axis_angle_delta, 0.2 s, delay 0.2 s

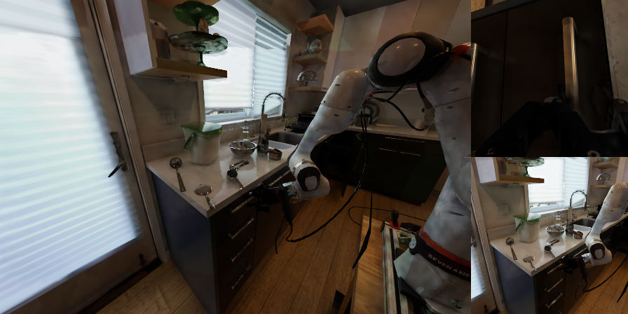R 569 119 -67, 75 58 -30, 39 -3 92, 36. Camera 234 582 377, 62 -69 -37, -74 -67 1

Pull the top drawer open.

position: 0.5 0.2 -0.8; rotation: -0.72 0.56 -0.41 2.3; gripper: 3.6
